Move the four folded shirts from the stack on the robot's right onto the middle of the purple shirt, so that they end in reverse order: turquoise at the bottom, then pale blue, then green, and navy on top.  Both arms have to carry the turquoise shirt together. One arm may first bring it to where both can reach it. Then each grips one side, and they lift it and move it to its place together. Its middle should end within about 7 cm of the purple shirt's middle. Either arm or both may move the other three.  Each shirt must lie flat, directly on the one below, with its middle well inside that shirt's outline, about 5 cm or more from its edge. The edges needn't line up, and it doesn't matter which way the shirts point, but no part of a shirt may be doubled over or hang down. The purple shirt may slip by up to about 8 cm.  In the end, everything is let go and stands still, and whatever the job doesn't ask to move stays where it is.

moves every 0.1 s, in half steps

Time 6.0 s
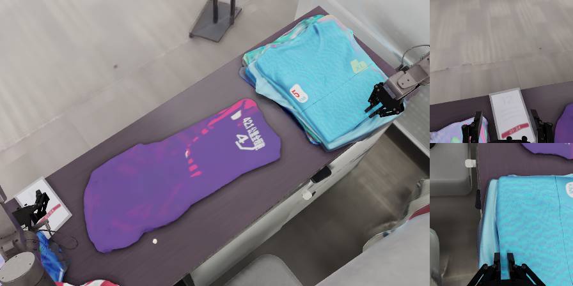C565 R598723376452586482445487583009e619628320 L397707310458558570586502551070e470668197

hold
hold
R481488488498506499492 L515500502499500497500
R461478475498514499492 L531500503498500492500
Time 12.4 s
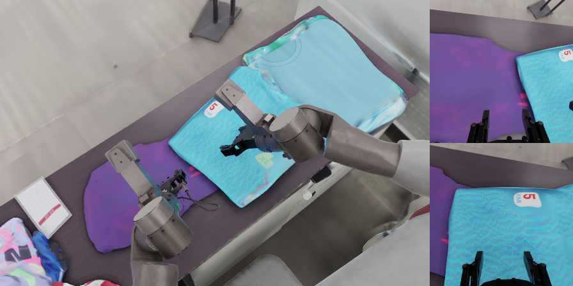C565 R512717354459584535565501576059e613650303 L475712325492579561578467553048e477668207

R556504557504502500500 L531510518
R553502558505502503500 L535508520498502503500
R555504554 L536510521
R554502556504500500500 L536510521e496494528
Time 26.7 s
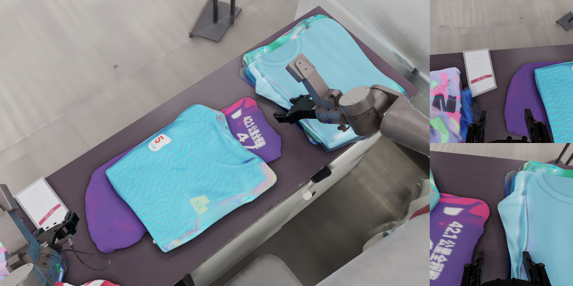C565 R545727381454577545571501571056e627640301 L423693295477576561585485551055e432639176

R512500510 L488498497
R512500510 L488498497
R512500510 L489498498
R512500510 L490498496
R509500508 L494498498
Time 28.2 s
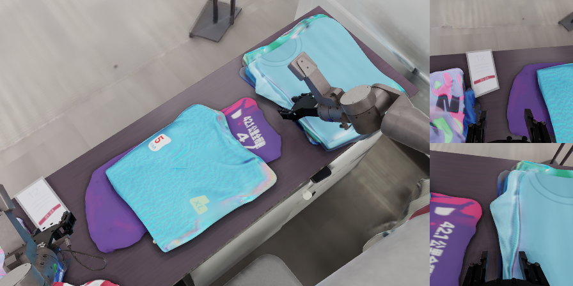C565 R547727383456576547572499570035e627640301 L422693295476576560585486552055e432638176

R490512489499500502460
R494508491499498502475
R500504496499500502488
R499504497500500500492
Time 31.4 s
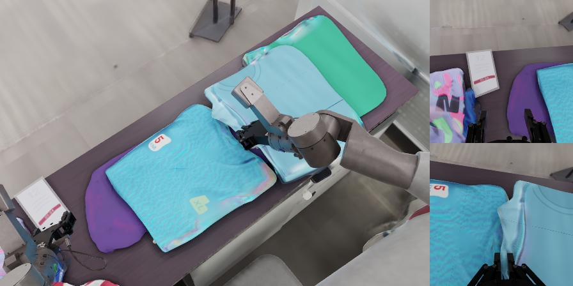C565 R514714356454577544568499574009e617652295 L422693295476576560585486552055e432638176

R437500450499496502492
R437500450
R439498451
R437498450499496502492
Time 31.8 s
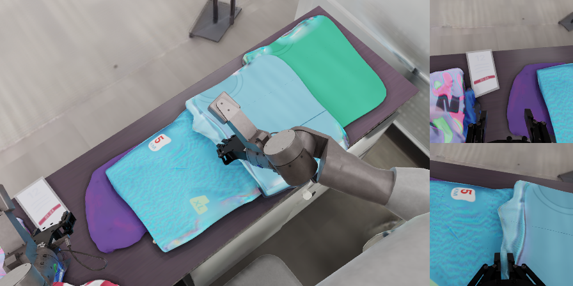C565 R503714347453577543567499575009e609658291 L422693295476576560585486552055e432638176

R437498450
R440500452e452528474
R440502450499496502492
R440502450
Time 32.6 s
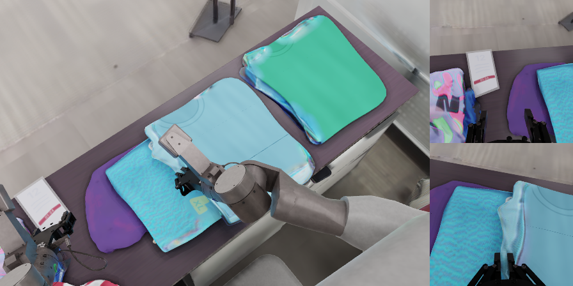C565 R480714329450576542564500577009e590666284 L422693295476576560585486552055e432638176

R441510451
R443518452498496499492
R443522452
R466516471
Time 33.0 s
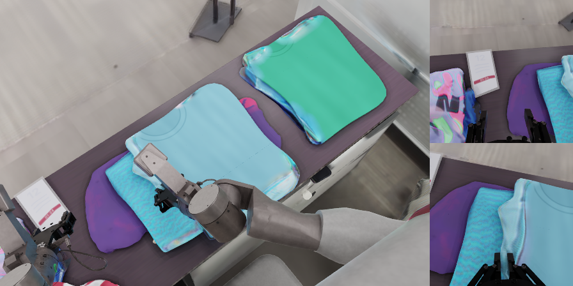C565 R469717320450577540563500578009e581668281 L422693295476576560585486552055e432638176

R470518473
R472522477
R467522470
R481514481
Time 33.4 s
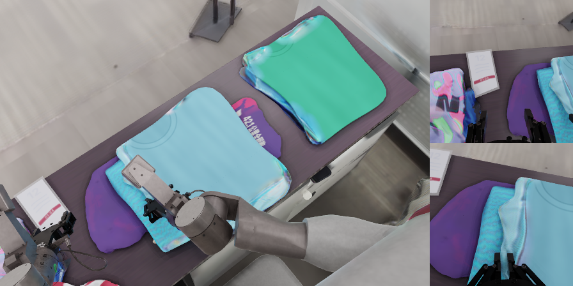C565 R464720316450577540563500578009e576668279 L422693295476576560585486552055e432638176

R485512486
R486514489
R485516486
R489512488
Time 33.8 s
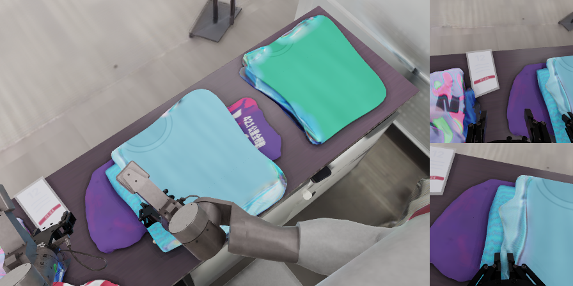C565 R461723314450577540563500578009e573668278 L422693295476576560585486552055e432638176

R490510489e491498513
R490510489e492496516
R491510492
R491512492
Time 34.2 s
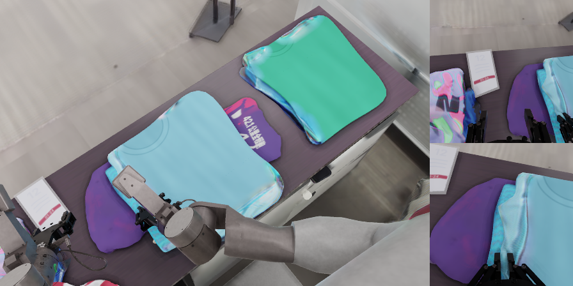C565 R459725313450577540563500578009e572668280 L422693295476576560585486552055e432638176

R494508491
R499504494
hold
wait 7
R500494500500500500540
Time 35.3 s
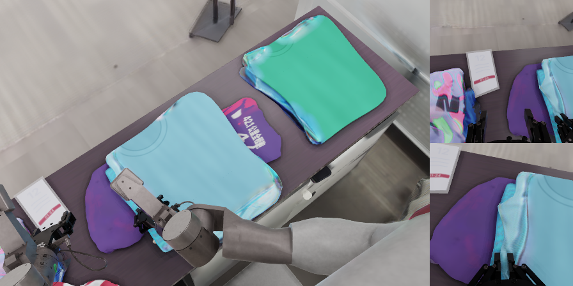C565 R459725312450577540562500578009e571668280 L422693295476576560585486552055e432638176

R500488500500500500540
R517472518500500500540
R535462534500500500521
R548466552502504501508
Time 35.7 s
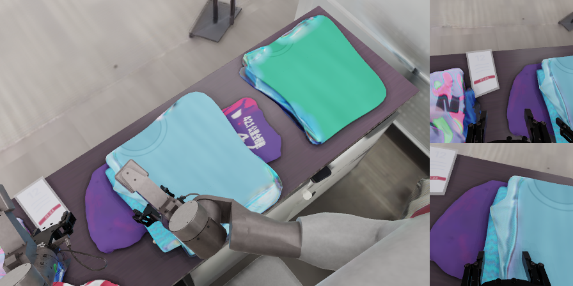C565 R463720316450577540562500578055e575668281 L422693295476576560585486552055e432638176

R549478553
R554490553500506500500
R555494554500506500500
R554498553500506500500
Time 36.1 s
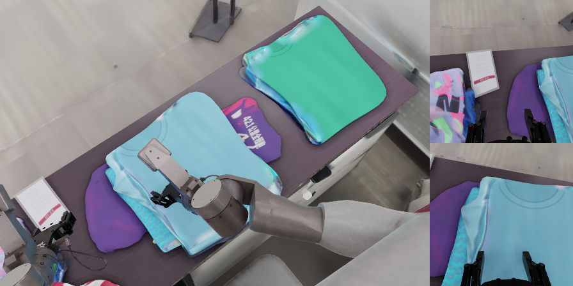C565 R473718326451577542565500576056e584667285 L422693295476576560585486552055e432638176

R555500554
R555500554500506500500
R554498556500508500500
R553496555502506501500
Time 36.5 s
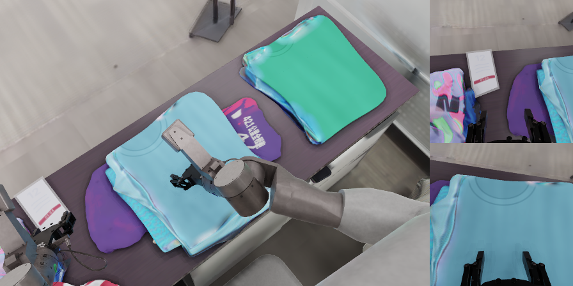C565 R483718336453577543567500574056e592665288 L422693295476576560585486552055e432638176

R555496554502506501500
R557500556500506500500
R555498554500506500500
R554498556500506500500
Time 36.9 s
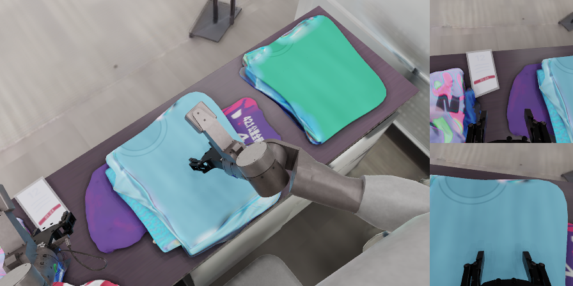C565 R494718346454577545570500572056e600662291 L422693295476576560585486552055e432638176

R555498554500506500500e532488502
R554496556502506501500e531488501
R555498554500508500500
R555498554501508498500
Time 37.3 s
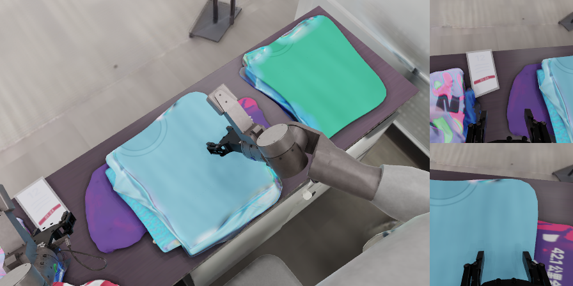C565 R503718355455577546572500569056e605660292 L422693295476576560585486552056e432638176

R555500554501506498500
R555502554500506500500
R559502557502506501500
R559502557502506501500
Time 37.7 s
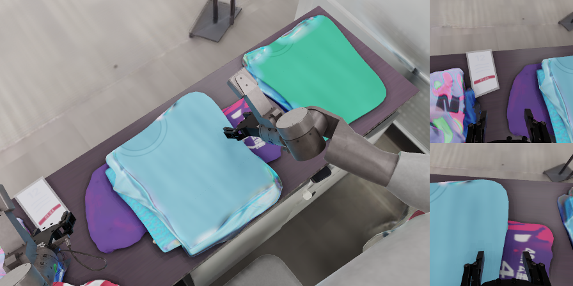C565 R515718366457576548575500566056e612655295 L422693295476576560585486552056e432638176

R560504555501506498500
R557504556501506498500
R555506554
R555506554500506500500e513488506
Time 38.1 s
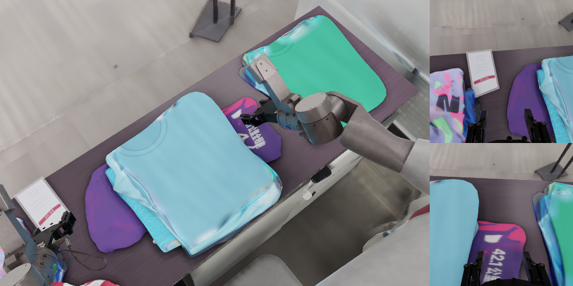C565 R525719377458576549577500564056e616651298 L422693295476576560585486552056e432638176

R557506556500506500500e510492504
R555506554500506500500
R557508556501506498500
R537502535
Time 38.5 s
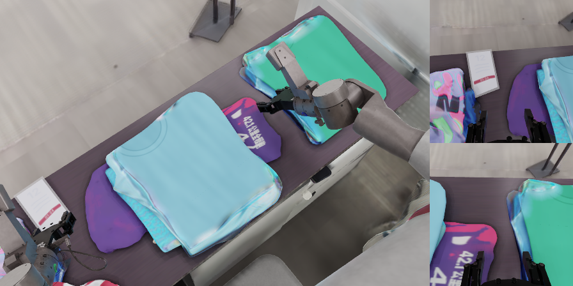C565 R535721386461577551579500562056e618649299 L422693295476576560585486552056e432638176

R529502533
R527506532500504500500
R534508536
R518500524
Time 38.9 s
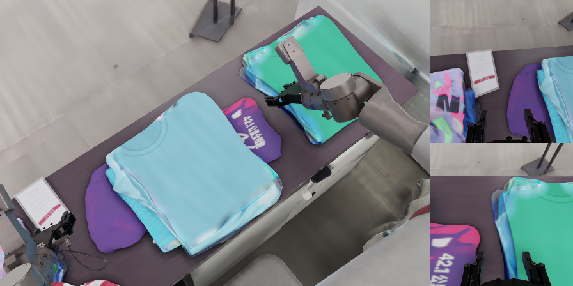C565 R541723391462577551580500560056e618648301 L422693295476576560585486552056e432638176

R511506516
R504514509
R502520504
R501516503
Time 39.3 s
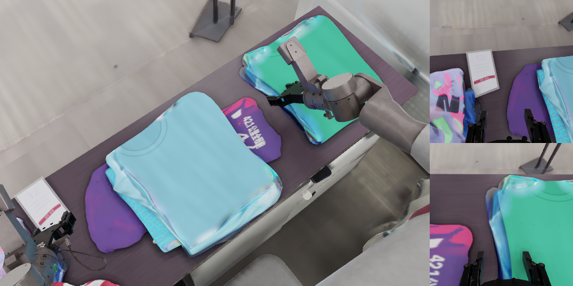C565 R542726393462577551580499560056e617648301 L422693295476576560585486552056e432638176

R502514504
R500512504
R500512504
R500510504
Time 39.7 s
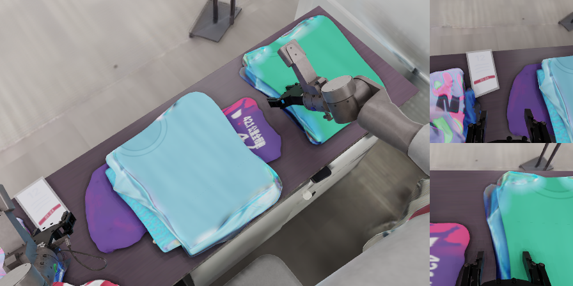C565 R543729393462577551580499560056e616649302 L422693295476576560585486552056e432638176

R501506503
hold
R499504497
R499504497
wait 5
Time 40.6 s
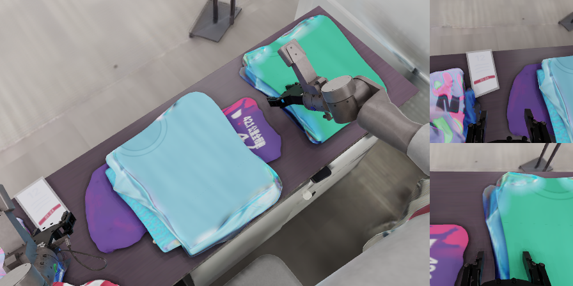C565 R542729394462576552580499560056e616649302 L422693295476576560585486552056e432638176

R498506496500500500460
R496510495500500500460
R495510492499500502460
R497508493497500501475
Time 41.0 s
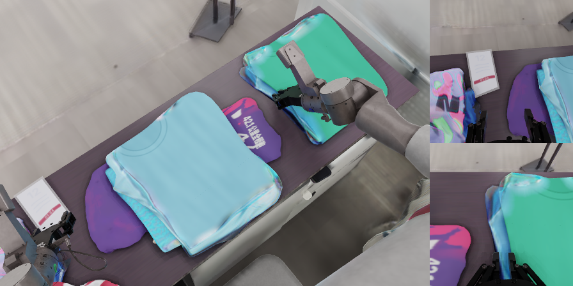C565 R541729393461576552580500560013e615650302 L422693295476576560585486552056e432638176

R504504498498502499488
R506502499498500499492
R506502499500500500492
R506502499500500500492
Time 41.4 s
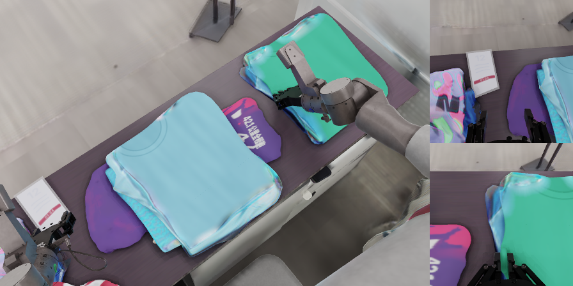C565 R541730393461576552580500560009e615650302 L422693295476576560585486552056e432638176

R499490494
R495476490
R483454482
R472436480502498501492
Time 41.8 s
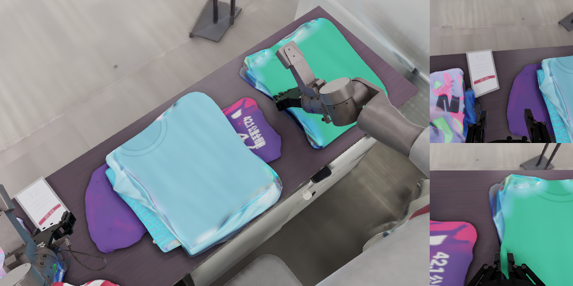C565 R540726390463578551580500560009e617649300 L422693295476576560585486552056e432638176

R478450490
R487474501
R498490506
R496490507
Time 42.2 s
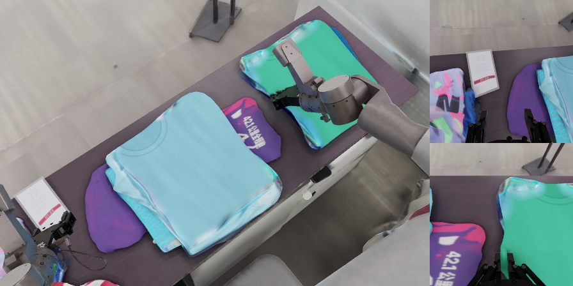C565 R539722388462577551580500560009e618648300 L422693295476576560585486552056e432638176

R496490507
R496488507
R496490507
R497494505
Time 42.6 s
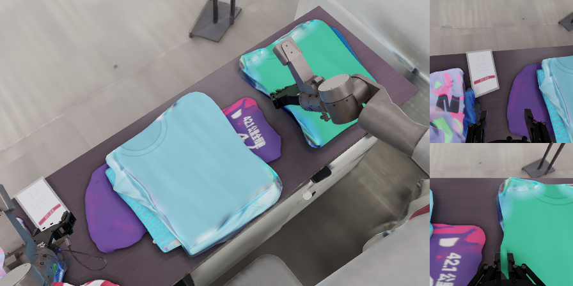C565 R538721389461577551580500560009e618648300 L422693295476576560585486552056e432638176

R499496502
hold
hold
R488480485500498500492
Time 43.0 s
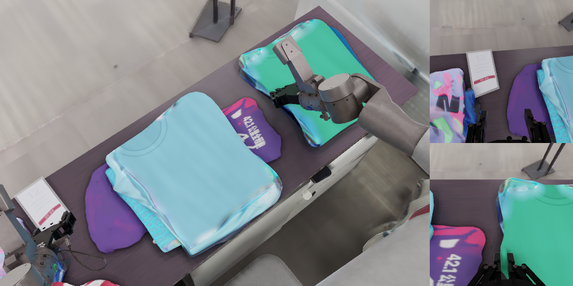C565 R538720389461577551580500560009e618648300 L422693295476576560585486552056e432638176

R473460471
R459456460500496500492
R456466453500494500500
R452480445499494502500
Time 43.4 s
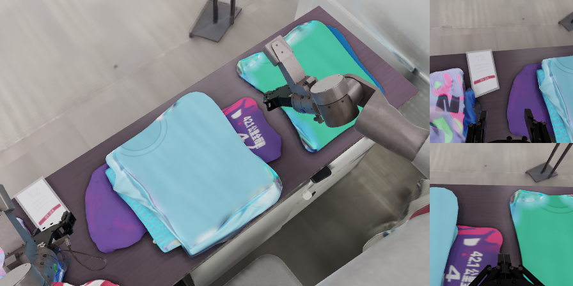C565 R531712382460576551578499562000e619649298 L422693295476576560585486552056e432638176

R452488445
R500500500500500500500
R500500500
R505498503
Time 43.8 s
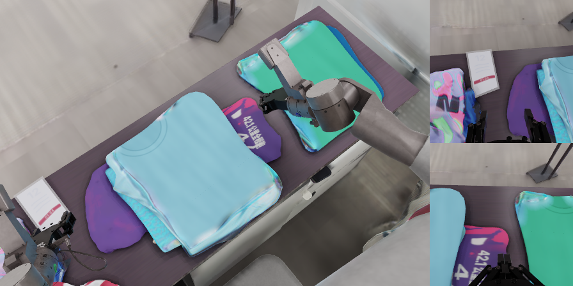C565 R529711379461576552578498562000e618650297 L422693295476576560585486552056e432638176

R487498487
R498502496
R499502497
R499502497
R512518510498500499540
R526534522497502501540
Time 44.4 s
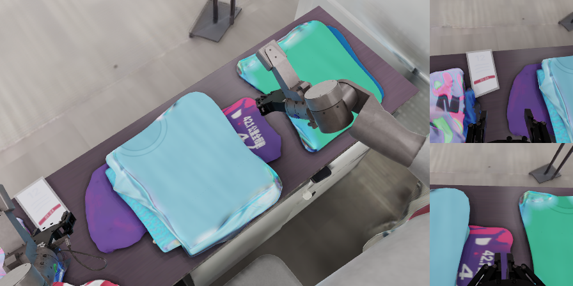C565 R528712379460576551578500563008e618651297 L422693295476576560585486552056e432638176

R539542535498504499540
R539542535498504499528
R525526521501502498515
R521526516501502498507
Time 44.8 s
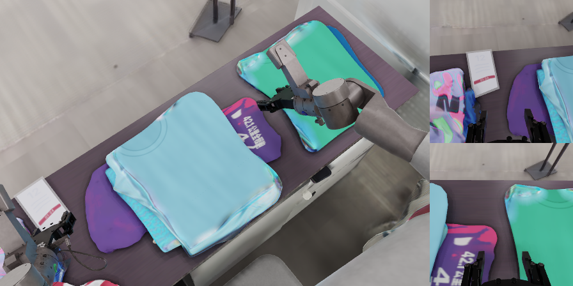C565 R534719385461576551579500561055e618649299 L422693295476576560585486552056e432638176

R517532514
R521534516
R511518509498502499500
R505516503
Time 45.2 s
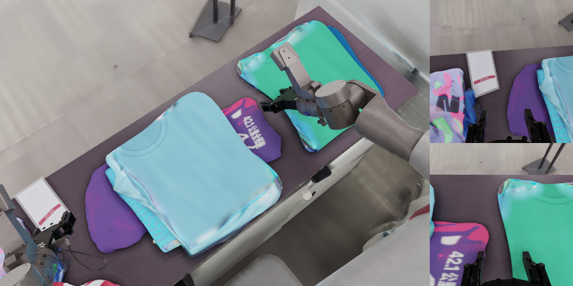C565 R537724387462577552580500560056e617650299 L422693295476576560585486552056e432638176

R500520500
R501522498
R502518501
R502516501
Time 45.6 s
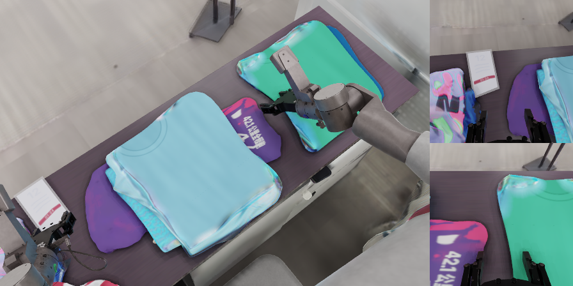C565 R538727387462577551580500560056e616650299 L422693295476576560585486552056e432638176

R502516501
R500516500
R500514500
R501510498
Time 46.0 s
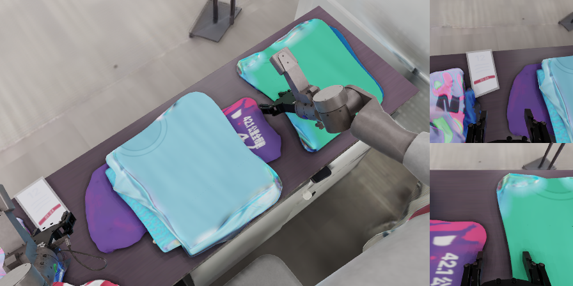C565 R537729388461576552580500560056e615651299 L422693295476576560585486552056e432638176

R503508495
R503508495
R503508495
R503508495
R503508495
R503508495
R503508495
R503508495
R503508495
R503508495
R503506495
R503506495
R503508495
R503508495
R502510494498500499460
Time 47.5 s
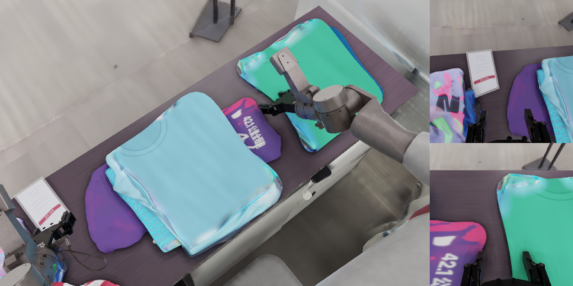C565 R537729389461576552580500560051e615651299 L422693295476576560585486552056e432638176

R502512494498500499460
R500512493497500501460
R498510492497500501474
R503508495498500499488
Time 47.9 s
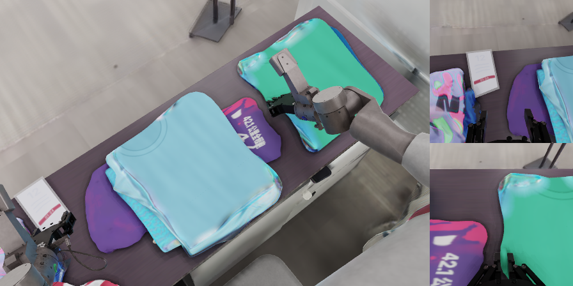C565 R537730388461576552580500560009e615651299 L422693295476576560585486552056e432638176

R504506498498500499492
R504506498498500499492
R504506498499500497492
R500492493
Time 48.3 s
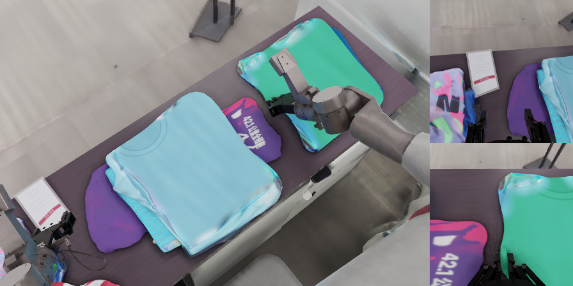C565 R537730388461576552580500560009e615651299 L422693295476576560585486552056e432638176

R494478487
R482456479
R475436479501498503492
R479450492
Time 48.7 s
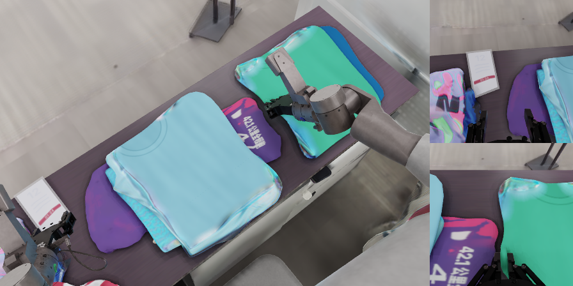C565 R535724383462578550580500560009e617651298 L422693295476576560585486552056e432638176

R491476504
R497490505
R498490506
R496490507
R496488507
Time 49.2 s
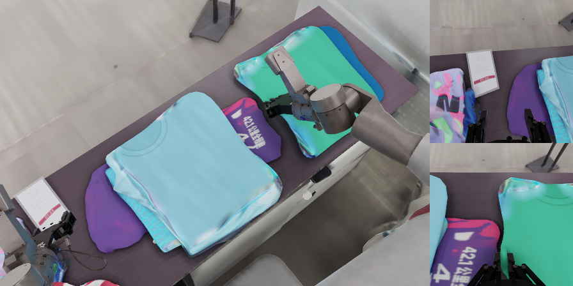C565 R534723383462578550580500561009e617650298 L422693295476576560585486552056e432638176

R496490507
R497492505
R500496504
hold
